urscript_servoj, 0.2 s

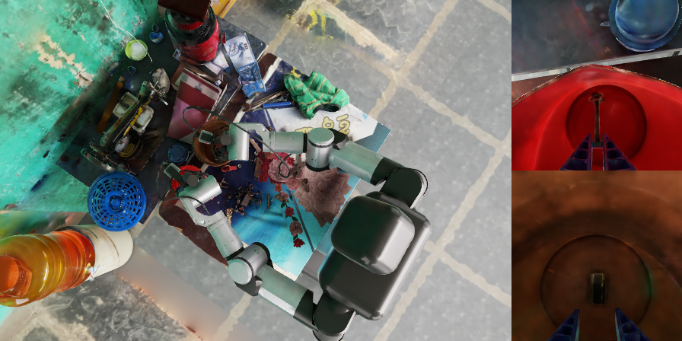R joints -78 -16 40 -36 -47 68 -72, 589 -77 80, 39 9 -91, 23 -97 0, 29. L joints -81 20 -36 -37 43 73 72, 612 110 129, 42 -3 -91, -17 -98 -5, 10. Camera 328 72 1501, 6 -10 -99, -85 -52 0
servoj([-1.3631, -0.2819, 0.6978, -0.6327, -0.8128, 1.1879, -1.2632]) # right
rq_move(183) # right
servoj([-1.4075, 0.3539, -0.6331, -0.6481, 0.7497, 1.2714, 1.2502]) # left
rq_move(230) # left

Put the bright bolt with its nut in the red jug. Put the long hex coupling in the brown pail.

servoj([-1.3688, -0.2791, 0.6951, -0.6223, -0.8159, 1.1866, -1.2691]) # right
rq_move(255) # left
